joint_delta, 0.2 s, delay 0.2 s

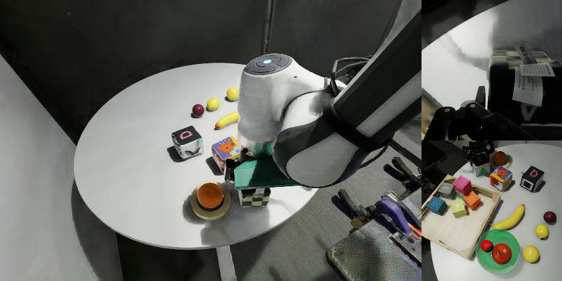R joints 38 24 1 -133 -2 157 68, 400 329 57, 0 -1 -100, 44 90 -1, 88. Camera 164 528 547, 65 -25 -72, -44 -89 -9

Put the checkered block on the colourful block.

R500501500501500499503457
